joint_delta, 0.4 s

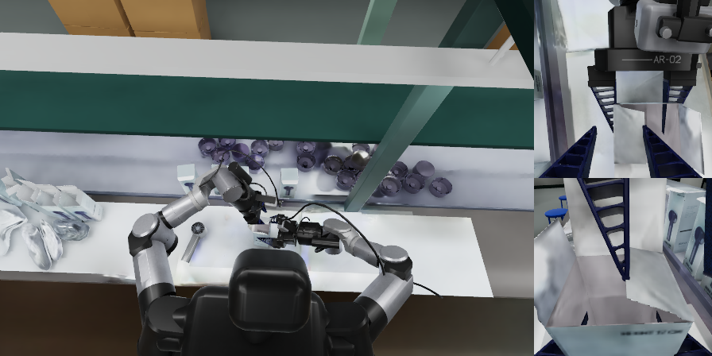R joints -55 -54 81 -85 -1 -32 -38, 371 10 126, 14 96 -26, 99 -14 0, 68. L joints -70 41 -48 -87 88 79 132, 398 -2 194, -7 -49 -87, -99 13 1, 47. Camera -16 -16 1304, 47 1 -89, 4 -100 1

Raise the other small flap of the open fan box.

R499500501499500500501496 L466484512557510518525499
